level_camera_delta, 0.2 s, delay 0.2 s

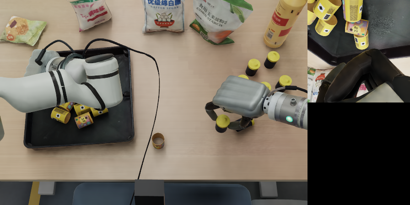R 139 768 277, -26 90 -34, -87 -6 49, 29, tips -19 95 120, -35 120 144, -32 75 86, -48 77 74, -62 75 62. L -246 770 432, 32 81 48, -91 13 38, 45, tips 4 89 126, 20 129 145, 21 76 82, 37 80 72, 54 79 61. Camera 867, -3 92 39, 100 3 0

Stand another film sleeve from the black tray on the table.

R438493492500494500494t500500500 L500500500500500500504t500500500i500500500
